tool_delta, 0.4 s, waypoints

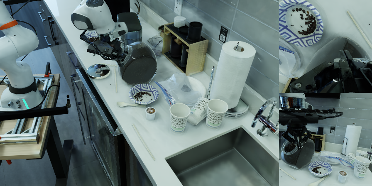R -87 755 1093, 26 96 14, -82 14 56, 5. Camera 921, 0 65 76, 100 0 0

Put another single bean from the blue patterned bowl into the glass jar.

R483554474512495525495
